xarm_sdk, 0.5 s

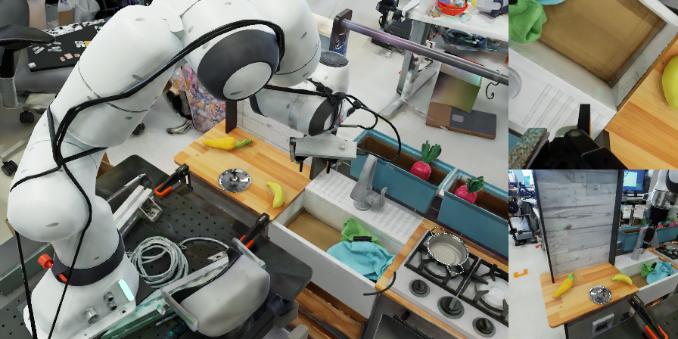R 564 -109 178, 6 6 -100, -60 80 2, 61. Camera -215 -586 1061, 54 47 -70, 66 -75 0
arm.set_servo_cartesian([564.4, -108.8, 177.8, 179.1, 4.7, -143.0])
arm.set_gripper_position(616)

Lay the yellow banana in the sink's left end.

arm.set_servo_cartesian([561.1, -50.9, 116.9, 180.7, 2.0, -135.1])
arm.set_gripper_position(617)
